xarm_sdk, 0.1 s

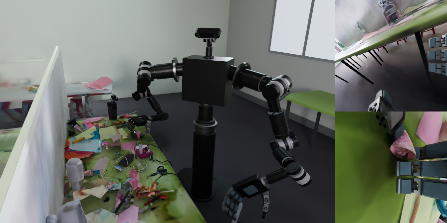R 66 -515 9, 5 -9 -99, -41 91 -10, 7, tips -108 -71 126, -100 -99 116, -62 -99 115, -40 -117 108. L 472 433 -14, 88 34 -33, 32 -94 -9, 114, tips -111 41 144, -161 175 130, -136 196 130, -109 216 121. Base. Camera 1538 537 878, -83 -44 -34, -47 88 0
right.set_servo_cartesian([66.3, -515.5, 8.9, -174.0, 0.6, -155.6])
right.set_gripper_position(52)
right.move_thumb(-107.9, -71.0, 126.2)
right.move_index(-100.1, -98.8, 116.2)
right.move_middle(-62.2, -99.1, 114.8)
right.move_ring(-40.2, -117.3, 108.3)
left.set_servo_cartesian([472.5, 432.8, -14.0, -164.3, -70.0, 4.2])
left.set_gripper_position(850)
left.move_thumb(-111.3, 41.4, 144.0)
left.move_index(-161.2, 174.6, 129.7)
left.move_middle(-135.5, 196.3, 129.7)
left.move_ring(-109.3, 215.5, 121.5)
base.move(0.0, 0.0, 0.0)

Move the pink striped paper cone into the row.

right.set_servo_cartesian([66.1, -515.3, 9.1, -174.0, 0.6, -155.6])
right.set_gripper_position(43)
right.move_thumb(-108.1, -71.3, 126.0)
left.set_servo_cartesian([472.5, 433.0, -13.7, -164.4, -70.0, 4.3])
left.move_thumb(-111.4, 41.5, 143.9)
left.move_index(-160.6, 173.9, 130.0)
left.move_middle(-135.4, 196.2, 129.8)
left.move_ring(-108.7, 214.8, 121.8)
